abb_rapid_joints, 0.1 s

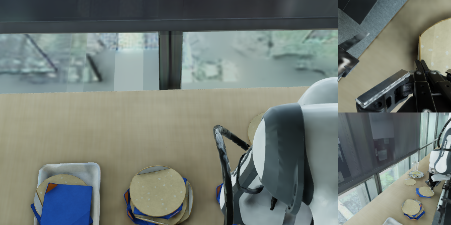R joints -3 41 -2 -136 8 178 33, 454 -55 26, 0 0 -100, 71 70 0, 3. Camera -10 190 1211, 53 0 -85, -1 -100 0
MoveAbsJ [-2.9,41.1,-2.1,-136.0,8.1,177.9,32.7], vmax, fine, tool0;
g_MoveTo 3.2;

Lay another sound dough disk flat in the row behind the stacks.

MoveAbsJ [-2.3,39.7,-2.4,-136.2,8.2,176.7,33.2], vmax, fine, tool0;
g_MoveTo 3.0;
